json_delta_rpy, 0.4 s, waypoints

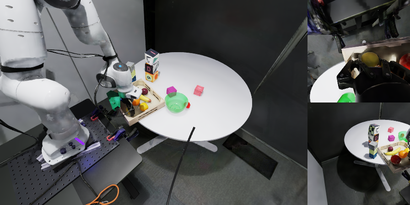R 335 -21 28, 0 0 -100, 30 95 0, 61. Camera 55 -542 758, 46 48 -75, 73 -69 0

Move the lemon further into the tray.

{"arm": {"position": {"x": -0.2, "y": -0.4, "z": -0.6}, "rotation": {"roll": 0.0, "pitch": 0.0, "yaw": 0.4}, "grip": 0.87}}
